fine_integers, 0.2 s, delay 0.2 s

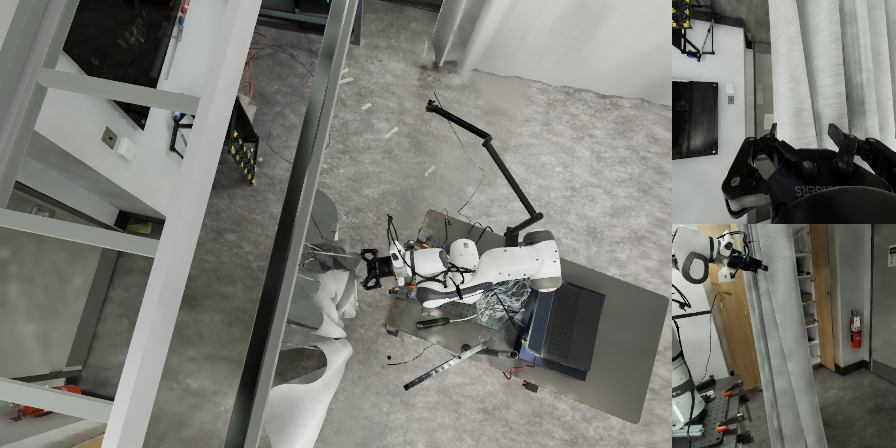R 421 193 539, 82 41 -39, -43 90 5, 88. Camera 394 425 2316, 8 -21 -97, -93 -37 0
42098,19288,53871,-4078,19491,3320,8757

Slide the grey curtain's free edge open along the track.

38990,16732,52525,-4218,20112,2725,8760
